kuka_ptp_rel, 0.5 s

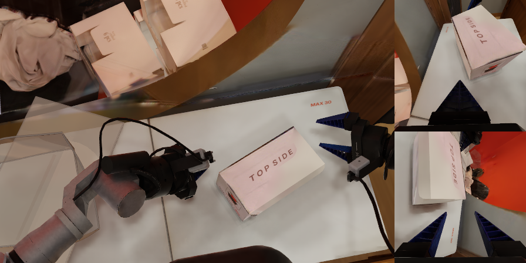R joints -25 -69 47 -54 15 -60 -94, 402 -354 136, 44 75 -48, 60 15 78, 70. L joints -43 34 -53 -89 68 40 131, 380 -68 102, 17 -73 -66, -98 -13 -12, 0. Camera 130 -2 1168, 31 -6 -95, -18 -98 0

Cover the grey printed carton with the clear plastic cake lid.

R: PTP_REL {A1 4.95, A2 -3.36, A3 -2.32, A4 -9.58, A5 -6.57, A6 6.62, A7 7.85}
R: GRIP(35.8)
L: PTP_REL {A1 -3.44, A2 3.74, A3 0.58, A4 -2.87, A5 1.15, A6 6.08, A7 -1.18}
L: GRIP(44.1)
